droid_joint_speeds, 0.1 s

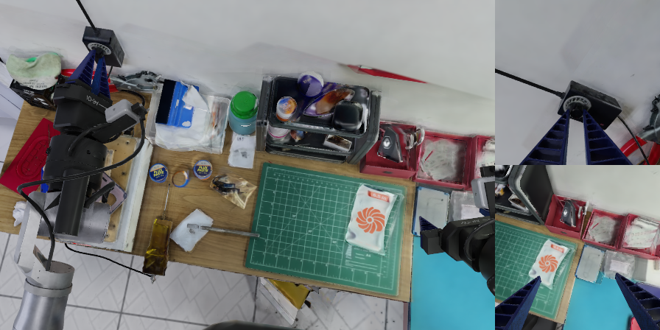R joints 2 -59 -19 -139 -62 84 -73, 342 -318 186, 55 15 -82, 27 -96 0, 103. L joints -2 22 4 -114 -7 19 127, 528 316 241, 100 0 -1, -1 -43 -90, 20. Camera 168 9 961, 27 3 -96, 13 -99 0

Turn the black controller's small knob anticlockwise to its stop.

[0.00, 0.00, 0.00, 0.00, 0.00, 0.00, 0.00, 0.00, -0.03, -0.14, 0.22, -0.07, 0.86, 0.09, -0.79, 0.87]
